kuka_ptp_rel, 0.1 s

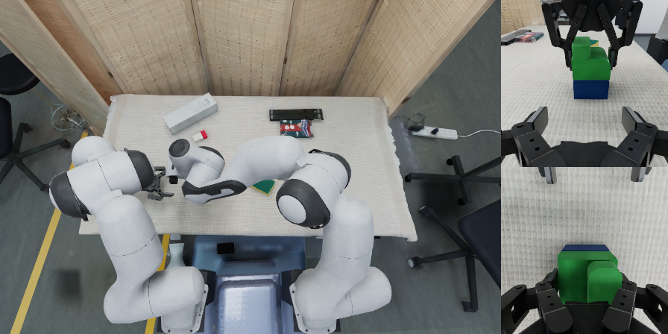R joints 11 38 41 -110 -34 134 -66, 406 214 63, -1 -1 -100, 100 2 -1, 60. L joints 12 41 26 -120 -62 85 124, 412 328 46, 3 -94 -34, -100 -4 0, 85. Camera 36 4 1104, 40 -1 -92, 0 -100 1

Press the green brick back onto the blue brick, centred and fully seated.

R: PTP_REL {A1 0.26, A2 0.37, A3 -0.30, A4 0.22, A5 -0.20, A6 0.19, A7 0.09}
R: GRIP(19.5)
L: GRIP(84.5)
